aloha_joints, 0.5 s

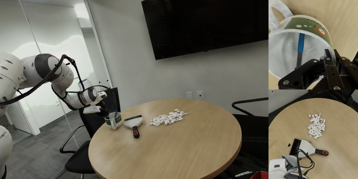R joints 26 54 -2 -83 -12 151 25, 718 315 69, 29 0 -96, -15 99 -5, 9. Camera -2 -503 514, 79 56 -26, 51 -83 -24
[0.462, 0.936, -0.043, -1.448, -0.215, 2.640, 0.432, 0.11]

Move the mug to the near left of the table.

[0.496, 0.709, -0.066, -1.752, -0.232, 2.712, 0.465, 0.00]
